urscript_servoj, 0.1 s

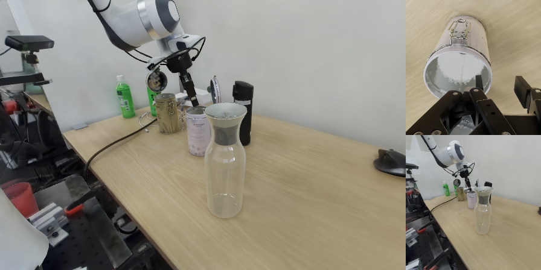R joints 3 14 14 -128 -29 149 72, 562 146 169, 21 -15 -97, 55 84 -1, 43. Camera 122 -401 396, 58 67 -46, 74 -67 -6
servoj([0.0498, 0.2459, 0.2453, -2.2379, -0.5133, 2.5946, 1.2619])
rq_move(129)

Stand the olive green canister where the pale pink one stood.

servoj([0.0185, 0.1387, 0.3005, -2.2762, -0.3887, 2.5720, 1.0151])
rq_move(128)
